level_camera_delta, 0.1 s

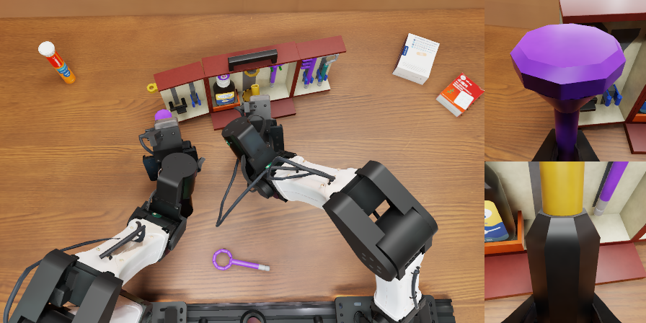R 36 856 388, 2 59 81, 99 -10 5, 32. L -152 785 328, -19 37 91, 98 0 20, 10. Camera 919, 0 95 32, 100 0 0

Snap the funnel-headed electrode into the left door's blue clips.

R497500514500500500468 L500500500500500500490
